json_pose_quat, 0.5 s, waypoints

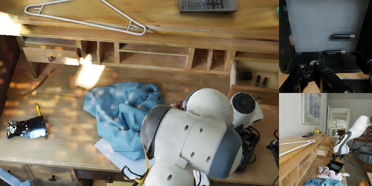R 569 -168 51, 24 -3 -97, 20 98 2, 57. Camera -188 -26 1352, 54 14 -83, 26 -97 0
{"arm": {"position": [0.569, -0.168, 0.051], "rotation": [0.123, 0.100, 0.987, -0.003], "gripper": 0.057}}

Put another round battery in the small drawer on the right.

{"arm": {"position": [0.580, -0.172, 0.020], "rotation": [0.123, 0.098, 0.987, -0.006], "gripper": 0.056}}
